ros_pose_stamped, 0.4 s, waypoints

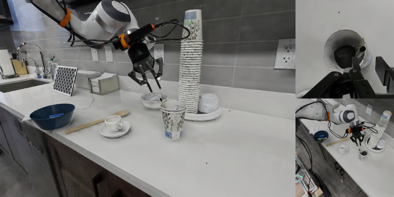R 597 -248 180, -16 -58 -80, -59 71 -39, 28. Camera 143 -568 332, 75 58 -33, 60 -80 -5
pose: {position: {x: 0.5967, y: -0.2477, z: 0.1799}, orientation: {x: 0.275, y: -0.908, z: 0.267, w: 0.171}}
gripper: {position: 0.0280}

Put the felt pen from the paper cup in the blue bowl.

pose: {position: {x: 0.5897, y: -0.2719, z: 0.1420}, orientation: {x: 0.292, y: -0.902, z: 0.270, w: 0.167}}
gripper: {position: 0.0276}
